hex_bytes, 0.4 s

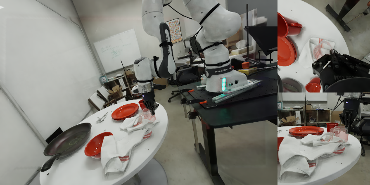R -18 349 597, -6 99 8, 60 10 -79, 4. Camera 428, -9 30 95, 95 30 0

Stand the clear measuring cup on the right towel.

7FC7F98027EA80E80AA1C
